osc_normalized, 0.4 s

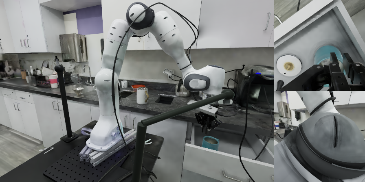R 147 -511 5, 3 0 -100, 56 83 1, 16. Camera -553 -419 389, 88 39 -26, 41 -91 0

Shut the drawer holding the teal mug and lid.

[-0.056, 0.285, 0.036, 0.034, -0.113, -0.129, 0.99]
